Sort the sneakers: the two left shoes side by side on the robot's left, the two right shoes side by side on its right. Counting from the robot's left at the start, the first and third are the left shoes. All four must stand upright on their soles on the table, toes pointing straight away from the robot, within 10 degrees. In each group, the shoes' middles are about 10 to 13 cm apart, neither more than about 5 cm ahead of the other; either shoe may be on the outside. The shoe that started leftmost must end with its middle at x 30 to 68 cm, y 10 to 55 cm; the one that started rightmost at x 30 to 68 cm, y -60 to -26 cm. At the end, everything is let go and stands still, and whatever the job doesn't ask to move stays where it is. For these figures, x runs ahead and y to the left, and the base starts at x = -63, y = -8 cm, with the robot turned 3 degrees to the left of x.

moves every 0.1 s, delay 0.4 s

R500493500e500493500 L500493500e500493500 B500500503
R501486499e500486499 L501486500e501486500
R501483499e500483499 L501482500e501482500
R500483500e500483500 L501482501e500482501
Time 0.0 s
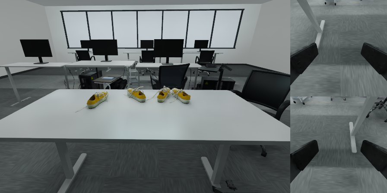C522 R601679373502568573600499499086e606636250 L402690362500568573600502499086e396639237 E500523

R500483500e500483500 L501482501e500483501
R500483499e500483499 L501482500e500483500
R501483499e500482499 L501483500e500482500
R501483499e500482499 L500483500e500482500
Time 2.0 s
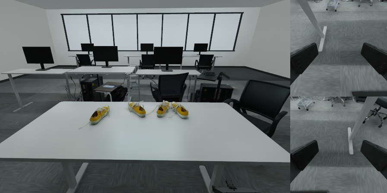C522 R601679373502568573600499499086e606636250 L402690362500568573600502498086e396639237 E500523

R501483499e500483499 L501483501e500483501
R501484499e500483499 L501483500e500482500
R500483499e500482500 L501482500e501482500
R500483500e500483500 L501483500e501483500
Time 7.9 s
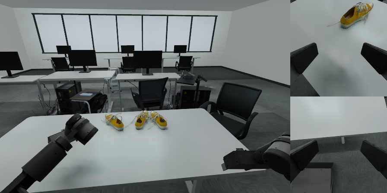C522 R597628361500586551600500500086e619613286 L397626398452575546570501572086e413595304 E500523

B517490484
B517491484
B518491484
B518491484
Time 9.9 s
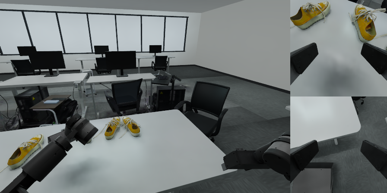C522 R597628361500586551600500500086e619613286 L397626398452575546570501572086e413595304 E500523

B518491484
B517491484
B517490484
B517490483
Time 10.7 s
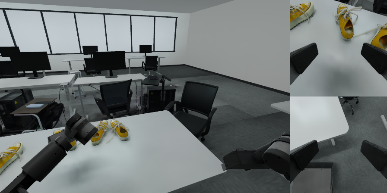C522 R597628361500586551600500500086e619613286 L397626398452575546570501572086e413595304 E500523

B517491484
B517491484
B517490484
B518490484
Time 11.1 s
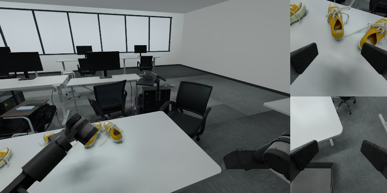C522 R597628361500586551600500500086e619613286 L397626398452575546570501572086e413595304 E500523

B518490483
B518491483
B518491483
B518491484
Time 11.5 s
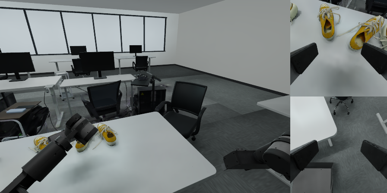C522 R597628361500586551600500500086e619613286 L397626398452575546570501572086e413595304 E500523

B518491484
B518490484
B517490484
B517490484
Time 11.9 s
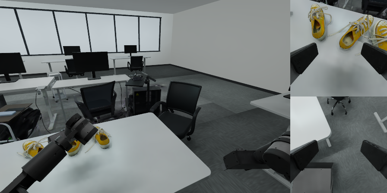C522 R597628361500586551600500500086e619613286 L397626398452575546570501572086e413595304 E500523

B517491484
B518491484
B518491483
B518491484
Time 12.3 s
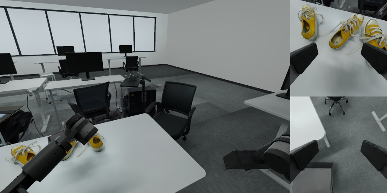C522 R597628361500586551600500500086e619613286 L397626398452575546570501572086e413595304 E500523

B518491484
B518491484
B518491483
B517491483
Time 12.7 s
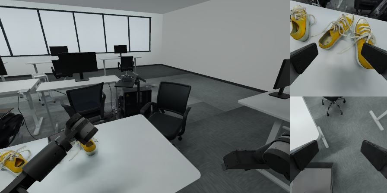C522 R597628361500586551600500500086e619613286 L397626398452575546570501572086e413595304 E500523

B517491483
B517491484
B513493489
B509495493
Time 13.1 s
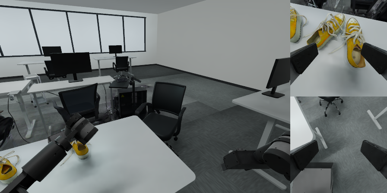C522 R597628361500586551600500500086e619613286 L397626398452575546570501572086e413595304 E500523

B505498496
hold
hold
hold
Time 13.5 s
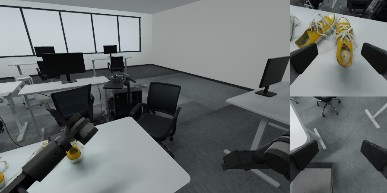C522 R597628361500586551600500500086e619613286 L397626398452575546570501572086e413595303 E500523

hold
E744577
E744577
E698530
E627503
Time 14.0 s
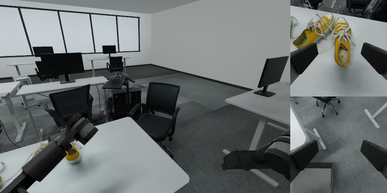C522 R597628361500586551600500500086e619613286 L397626398452575546570501572086e413595304 E505525

E555500
E512500
hold
hold
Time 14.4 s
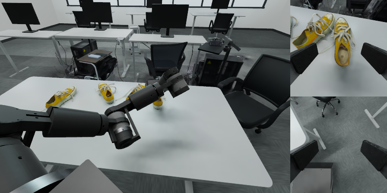C537 R656624262534586537574500433086e623608191 L532622423495575566600501507086e481591342 E539538

L502505501
L503510502
L505521504
L508532506
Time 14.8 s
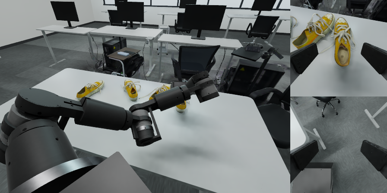C537 R659624243538586533566500425086e617608177 L554622418503575567600501495086e494591343 E549538

L506537507e495501507
L505536508e494501508
L501531507
L500525504
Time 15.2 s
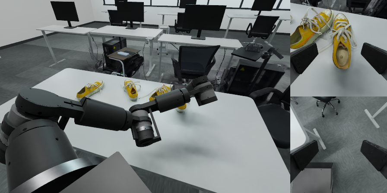C537 R659624243538586533566500425086e617608177 L556629419503575567600501495086e494592343 E549538

L500519501
L500513500
L500506500500500499460
L500501500500500499460
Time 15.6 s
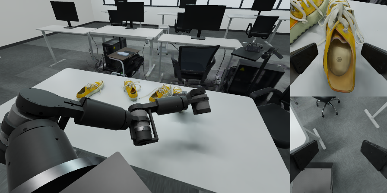C537 R659624243538586533566500425086e617608177 L558643422503575566600501495086e493592345 E549538

L500500500500500500465e498497506
L500500500500500500465e498497505
L500500501500500500465
hold
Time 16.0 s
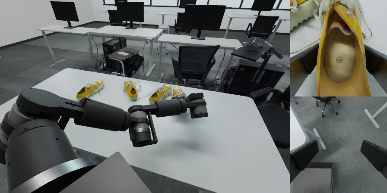C537 R659624243538586533566500425086e617608177 L558648422503575566600500495066e493593344 E549538

hold
hold
L500494500
L499488500
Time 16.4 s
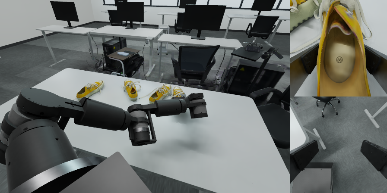C537 R659624243538586533566500425086e617608177 L558648422503575567600500495066e492593345 E549538

L495482504500506500490
L491478508501511500490
L485487510500513500490
L484495510500516501490
L488499507500511501490
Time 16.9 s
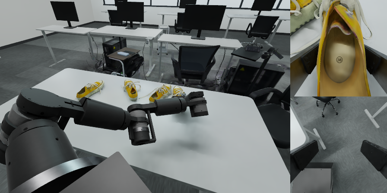C537 R659624243538586533566500425086e617608177 L558645422505575566600500493066e490594347 E549538

L494502503499506500490
L498501501500504500490e490501508
Le495499505
hold
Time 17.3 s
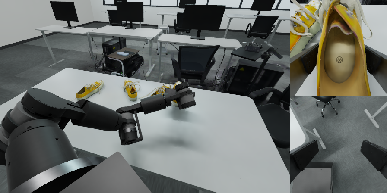C537 R659624243538586533566500425086e617608177 L551640427517574564596501473066e479602352 E549538

L501500499
L502500499
L502501498
hold
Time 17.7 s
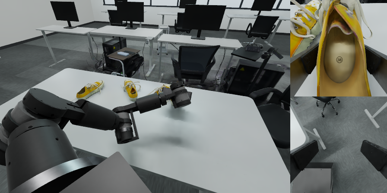C537 R659624243538586533566500425086e617608177 L550640427520575564595501469066e475603354 E549538

hold
hold
hold
hold
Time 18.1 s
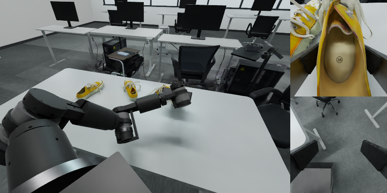C537 R659624243538586533566500425086e617608177 L551640427520575563595501468066e475603354 E549538

L500505500
L500510500
L500515500
L500517500
L500513500
L500510500
L500505500499500499521
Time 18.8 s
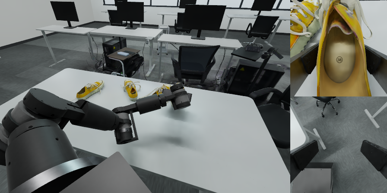C537 R659624243538586533566500425086e617608177 L551643427520575563595501468066e474604354 E549538

L499501500499500500521
L500500500500500500510
hold
hold
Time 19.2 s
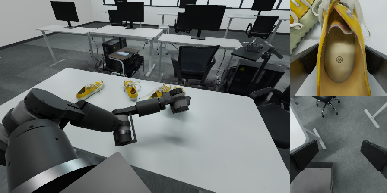C537 R659624243538586533566500425086e617608177 L551648427521574564595500469071e473605353 E549538

hold
hold
hold
L499493499
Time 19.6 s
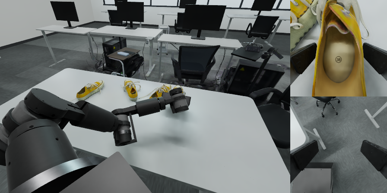C537 R659624243538586533566500425086e617608177 L551648427521575563595500469086e473605353 E549538

L499487498
L500472497
L499459496
L494454497500501500500
L489454498499502501500
L475469504498506501500
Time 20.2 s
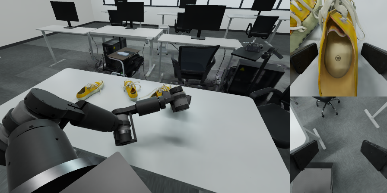C537 R659624243538586533566500425086e617608177 L551644426521575563595500468086e474604354 E549538

L462483509497510501500
L450496513496513502500
L443502516496515502500
L450504514496512502500
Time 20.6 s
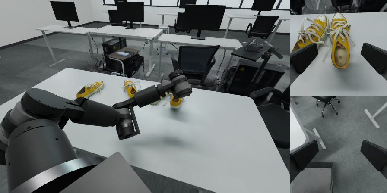C537 R659624243538586533566500425086e617608177 L547625426523575562594500465086e472600358 E549538

L459504512497509502500e467502505
L474502507498507501500e480501502
L485501504499504500500
L493500502
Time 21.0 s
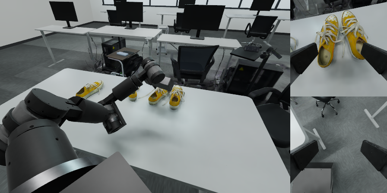C537 R659624243538586533566500425086e617608177 L525623431532579552585501447086e455602364 E549538

hold
hold
hold
hold
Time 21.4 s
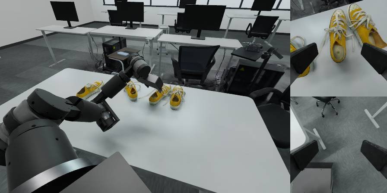C537 R659624243538586533566500425086e617608177 L516624434535581547579501439086e445603366 E549538

L502507503
L504514505
L506528509
L508540513499501501500
L507540509
L505536506
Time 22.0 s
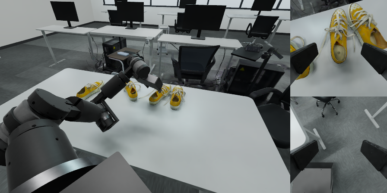C537 R659624243538586533566500425086e617608177 L516626435536581547579500439086e445603365 E549538

L502527502
L499519500
L500509500500500500460
L500502500500500500460
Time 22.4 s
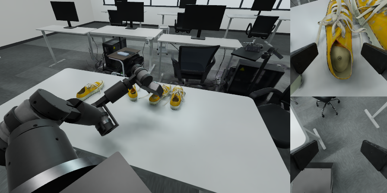C537 R659624243538586533566500425086e617608177 L519641439535581546579501438086e445606363 E549538

L500500500500500500466
L500500500500500500466
L500500500500500500466
hold
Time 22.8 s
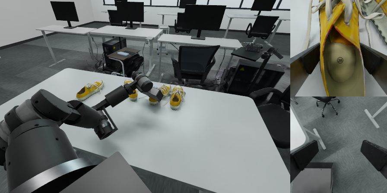C537 R659624243538586533566500425086e617608177 L519648440535582546579501438065e444609361 E549538

L500492500
L500485500
L500467501
L499451501
L489447501501499499490
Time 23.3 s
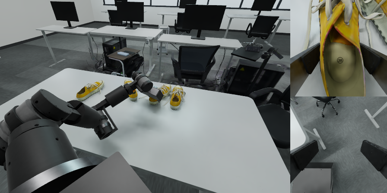C537 R659624243538586533566500425086e617608177 L519648439535582546579501438065e445608362 E549538

L478448501
L458467502500497500490
L442484503500496500490
L434496503500495500490
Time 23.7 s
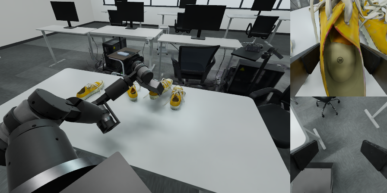C537 R659624243538586533566500425086e617608177 L518633439535582545579500438065e445604365 E549538

L432501502500495500490
L430502502500496501490
L431501502500496500490
L431500502500495500490
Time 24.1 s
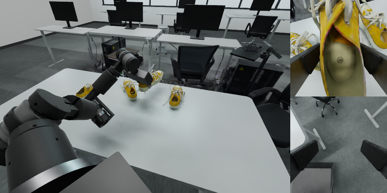C537 R659624243538586533566500425086e617608177 L498620440534581547582500442065e435601367 E549538

L431501502500495500490
L431501502500495500490e483505487
L431501502499495500490e486503489
L440510502500496499490
